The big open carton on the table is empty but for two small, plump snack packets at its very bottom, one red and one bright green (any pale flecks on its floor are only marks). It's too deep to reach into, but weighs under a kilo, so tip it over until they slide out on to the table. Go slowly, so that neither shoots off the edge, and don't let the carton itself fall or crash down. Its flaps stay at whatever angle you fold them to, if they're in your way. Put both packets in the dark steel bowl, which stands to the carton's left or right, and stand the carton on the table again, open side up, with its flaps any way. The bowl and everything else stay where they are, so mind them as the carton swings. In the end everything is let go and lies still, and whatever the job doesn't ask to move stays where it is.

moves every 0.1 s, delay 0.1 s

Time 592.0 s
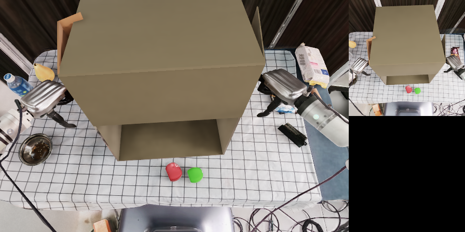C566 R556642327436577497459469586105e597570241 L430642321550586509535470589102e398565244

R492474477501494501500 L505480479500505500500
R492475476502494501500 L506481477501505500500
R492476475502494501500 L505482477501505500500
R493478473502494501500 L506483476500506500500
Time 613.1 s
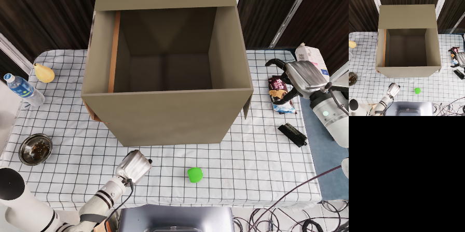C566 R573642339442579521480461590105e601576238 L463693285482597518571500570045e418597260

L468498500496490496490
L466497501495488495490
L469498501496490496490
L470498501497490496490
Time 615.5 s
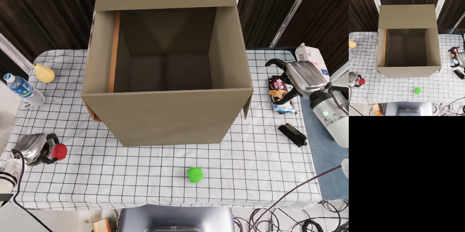C566 R573642339442579521480461590105e601576238 L391688301531595505486500599045e383584236

L467504509501491495490
L469505508501491496490
L474506506500493496490
L483505504500495497490
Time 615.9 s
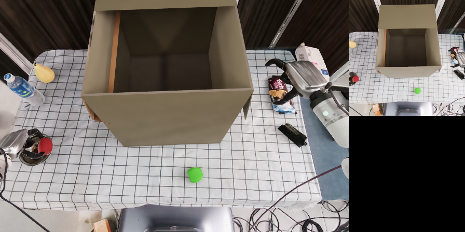C566 R573642339442579521480461590105e601576238 L378688305537592511473499596045e382587234

L486505503500496498490
L487505503501496497490
L486504502501497499490
L490504501500498499490
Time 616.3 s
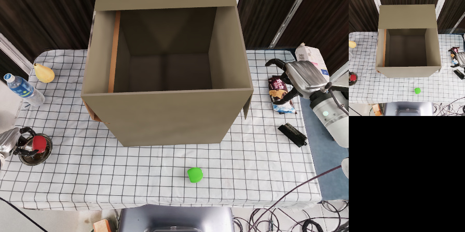C566 R573642339442579521480461590105e601576238 L372690307540591515467499594045e381591233

L493503501500498498490
L493503501
L493504500500498499490
L493503500
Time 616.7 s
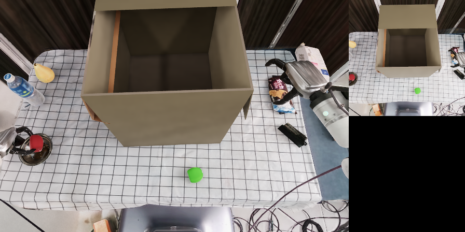C566 R573642339442579521480461590105e601576238 L368690308541590516464499593045e381593233

L494503500500498499490
L496502500
L499503499
hold
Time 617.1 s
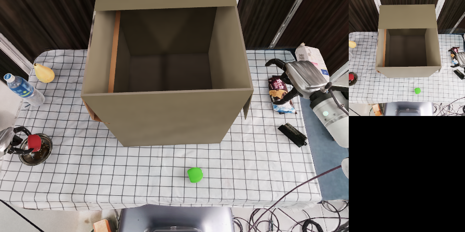C566 R573642339442579521480461590105e601576238 L366691309541589517463499593045e381594233

hold
hold
L499512499
L499520499
L502518498
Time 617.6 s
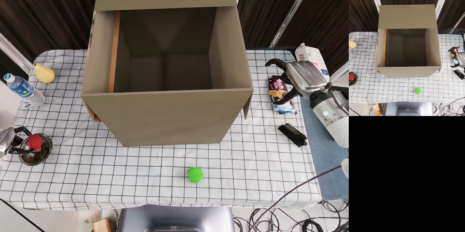C566 R573642339442579521480461590105e601576238 L366694309541589518462499593044e381597233

L501515499
L499513499
L501513498
L501509499
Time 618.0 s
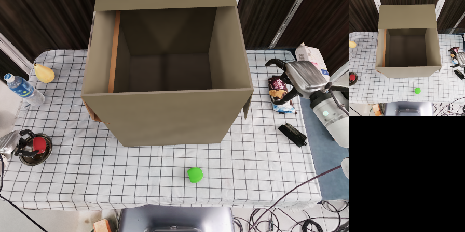C566 R573642339442579521480461590105e601576238 L366700309541589517462499593044e382603233

L500507499
L499508498
L500509498
L500507498
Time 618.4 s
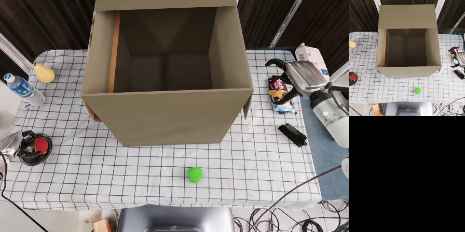C566 R573642339442579521480461590105e601576238 L366702309541589517462499593044e383607233

L500506499
L499506499
L500505498
L500503498
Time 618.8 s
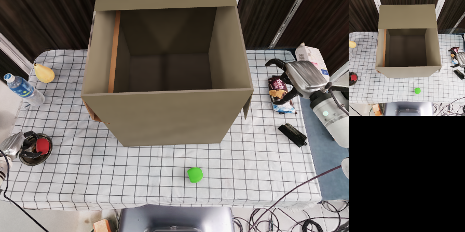C566 R573642339442579521480461590105e601576238 L366704309542589518463499593044e384609232

hold
hold
L500500499500500500527
L500500499500500500527
L499500499500500500521
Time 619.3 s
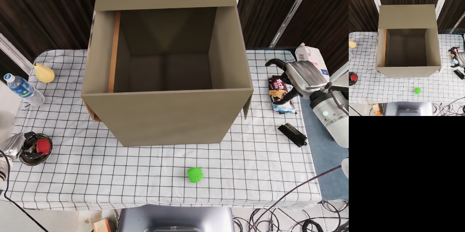C566 R573642339442579521480461590105e601576238 L367705309542589517463500593051e384609232

L499500500500500500506
hold
hold
hold
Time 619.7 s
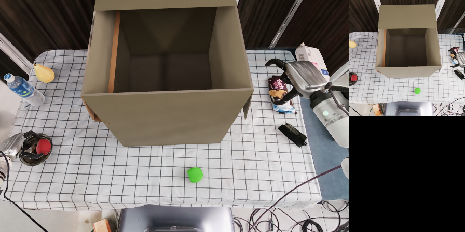C566 R573642339442579521480461590105e601576238 L366705309542589517463499593061e384609232

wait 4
L495489499
L491479499500499500500
L490466498501500501500
L495462495500502501500
L508469492500506501500
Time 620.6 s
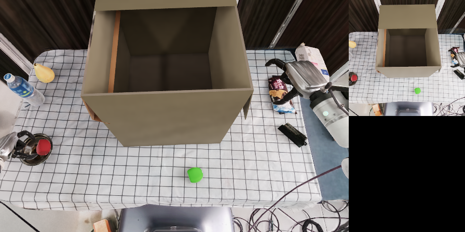C566 R573642339442579521480461590105e601576238 L365697307542589516463501593061e381601232

L521478488501510502500
L526486487500511501500
L525490489500511501500
L529494489500513502500
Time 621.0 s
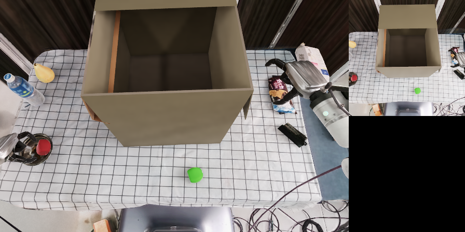C566 R573642339442579521480461590105e601576238 L373689301543590510476500597061e380590231

L525496490500511502500
L524497491500511502500
L529498490500512502500
L531499489500512501500
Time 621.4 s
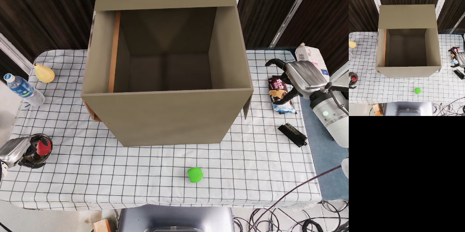C566 R573642339442579521480461590105e601576238 L385688297541591502493501600061e380587231

L530499490501510501500
L531500490501510502500
L533500491500510501500
L532500492500510501500
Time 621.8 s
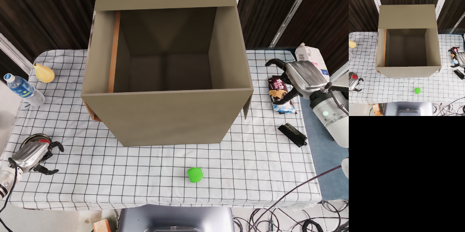C566 R573642339442579521480461590105e601576238 L398689291539592496509501600061e380586232

L533501491501509501500
L534501491501508501500
L535501493500508500500
L535501495500509500500
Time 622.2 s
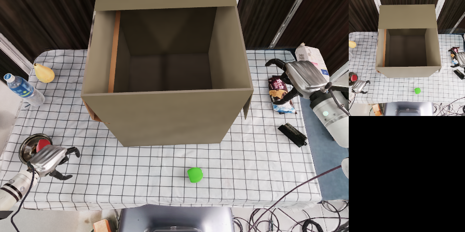C566 R573642339442579521480461590105e601576238 L412690287536593491522500597061e382586234

L535502494501509500500
L536501495501509500500e503504505
L536501497500509501500
L536501498500509501500
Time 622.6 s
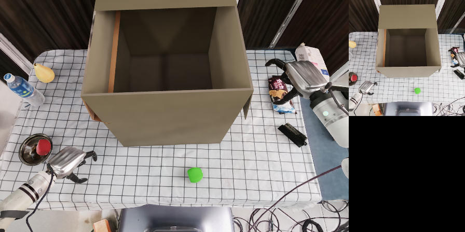C566 R573642339442579521480461590105e601576238 L426691284533593487536500593061e384587237

L536501498501509500500
L536502498501510500500
L537502498500510501500
L537501498500510501500
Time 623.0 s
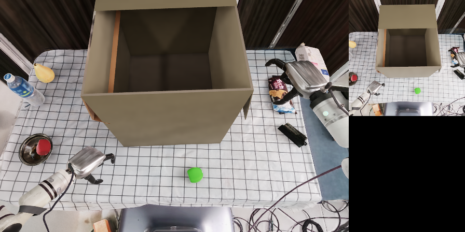C566 R573642339442579521480461590105e601576238 L441692283530594483549500587061e387588241

L537501499501510500500
L536502499501511501500
L537502499501511501500
L537502499501510501500
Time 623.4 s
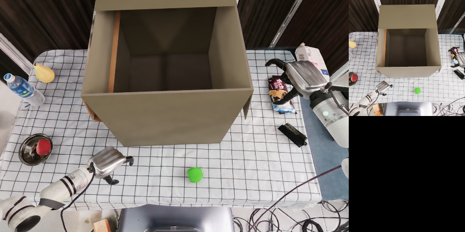C566 R573642339442579521480461590105e601576238 L456693282526595480562500579061e393590247

L536502498500510501500
L536502498500510500500
L537502498501510500500
L537502497501510501500
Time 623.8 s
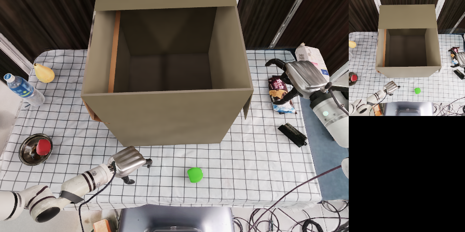C566 R573642339442579521480461590105e601576238 L470694281521595477573500569061e401592253

L537502498501509501500
L536503498501509500500
L533503496501509500500
L522501497501506501500
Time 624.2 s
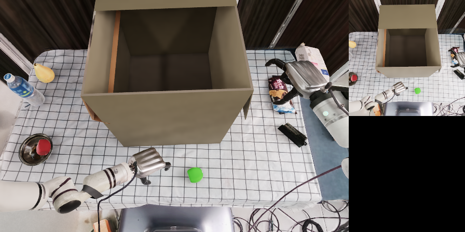C566 R573642339442579521480461590105e601576238 L485695279517596476581500559061e410595257

L518500498501504500500
L517501500500504500500
L518501499500504500500
L515500499501504500500
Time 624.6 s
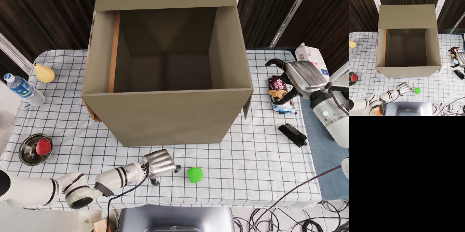C566 R573642339442579521480461590105e601576238 L492696278515596475585500553061e415596259

L512501499500503500500
L509500500
L508500499501502500500
L508500499501502500500
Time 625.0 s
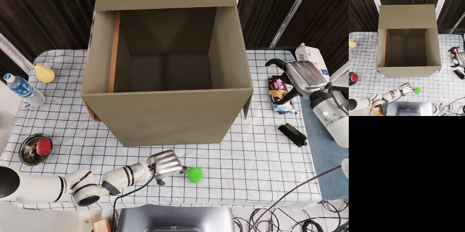C566 R573642339442579521480461590105e601576238 L497696278514596475587500550061e419597260

L508500500
L509500500500502500500
L505500501
L502499501
